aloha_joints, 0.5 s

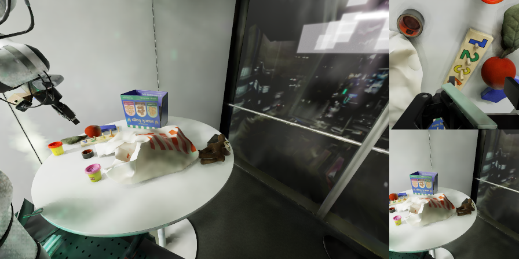R joints 8 12 48 -124 -43 135 96, 451 -384 151, -3 -37 -93, 99 -16 4, 64. Camera -321 -34 426, 34 -83 -43, -92 -39 4
[0.140, 0.215, 0.843, -2.171, -0.756, 2.362, 1.668, 0.73]

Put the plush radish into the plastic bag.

[0.540, 0.652, 0.670, -1.739, -0.989, 2.062, 2.009, 0.73]
